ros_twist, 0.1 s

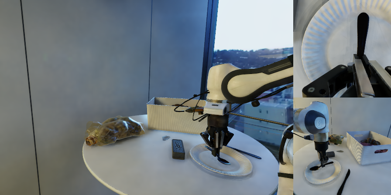R 253 -101 36, -5 1 -100, -56 -83 2, 9. Camera 36 476 338, 73 -66 -15, -67 -75 3

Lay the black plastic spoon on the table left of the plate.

twist: {linear: {x: 0.000, y: 0.000, z: 0.000}, angular: {x: 0.00, y: 0.00, z: 0.00}}
gripper: {position: 0.000}
